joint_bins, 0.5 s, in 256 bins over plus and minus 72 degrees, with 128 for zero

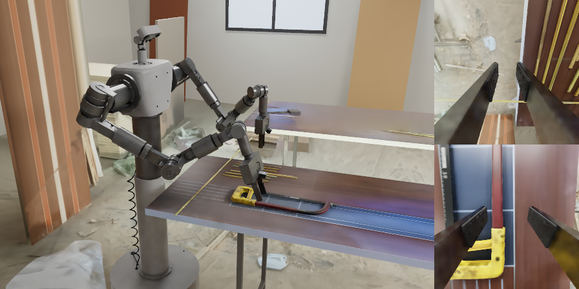R joints 150 -101 -101 -60 -1 101 16, 636 -158 69, 34 -1 -94, -2 -100 0, 60. L joints -123 -80 116 -106 -29 129 -37, 498 401 90, 0 0 -100, 0 -100 0, 26. Camera 984 -1680 867, -32 88 -34, 94 34 0

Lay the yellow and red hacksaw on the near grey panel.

118 146 133 86 139 157 118 162 128 128 128 128 128 128 128 69
